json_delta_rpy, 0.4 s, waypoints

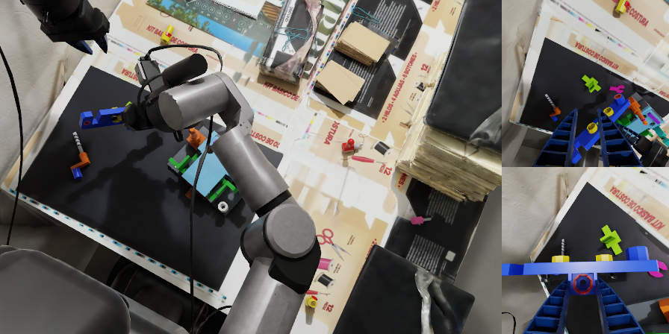R 372 193 146, -13 63 -76, 64 -54 -55, 32. L 457 308 227, -2 -8 -100, 51 -86 6, 27. Camera 229 -168 971, 19 10 -98, 44 -90 0

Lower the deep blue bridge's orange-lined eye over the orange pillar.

{"right": {"position": {"x": 34.9, "y": -10.1, "z": 13.8}, "rotation": {"roll": -2.1, "pitch": 14.9, "yaw": -21.4}, "grip": 0.17}, "left": {"position": {"x": -0.8, "y": -0.3, "z": 0.1}, "rotation": {"roll": 0.0, "pitch": 0.2, "yaw": -0.2}}}
